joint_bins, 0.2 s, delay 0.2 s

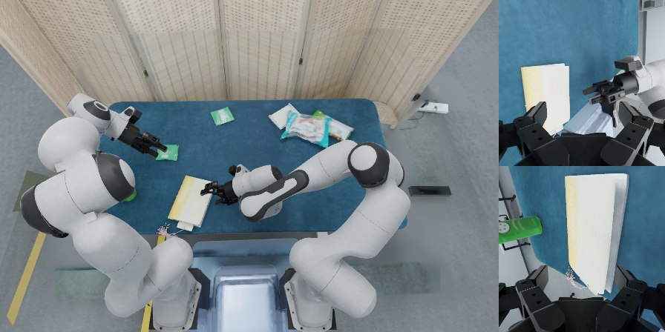R joints -40 58 62 -153 -19 192 -12, 330 138 92, -4 79 -61, -17 -61 -78, 79. L joints 41 13 -15 -116 -32 91 8, 458 318 240, -21 -74 -64, -18 -62 77, 85. Camera -106 -22 1211, 46 0 -89, 0 -100 0

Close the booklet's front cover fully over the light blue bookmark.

120 125 136 125 128 124 131 238 128 128 128 128 128 128 128 255
